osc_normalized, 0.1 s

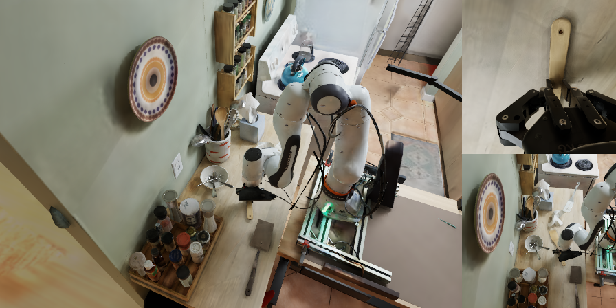R 350 138 21, -1 -1 -100, 91 41 -1, 23. Camera 134 843 1193, 27 -60 -75, -91 -42 0

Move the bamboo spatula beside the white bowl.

[0.000, 0.000, 0.000, 0.000, 0.000, 0.000, 1.00]
